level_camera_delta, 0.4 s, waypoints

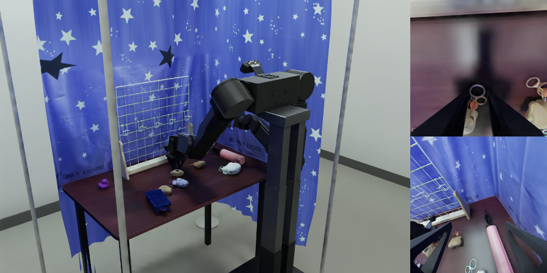R 143 653 1994, -60 35 72, 80 30 52, 99. L -155 868 1870, -4 100 6, 78 -1 62, 33. Camera 881, 0 34 94, 100 0 0

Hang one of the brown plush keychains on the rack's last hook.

R501502499 L499502496500501501495
